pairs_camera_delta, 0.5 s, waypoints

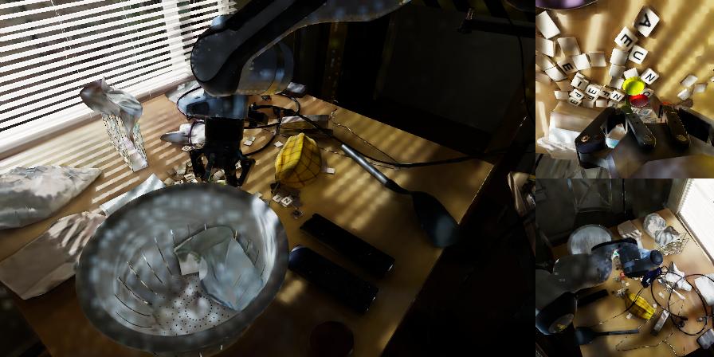R -103 36 754, -11 94 31, 94 20 -26, 43. Camera 529, 1 -76 -65

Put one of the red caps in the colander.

position x=-4 y=-1 z=-4 rotation rx=-1.6 ry=-1.5 rz=+0.6 grip=+1
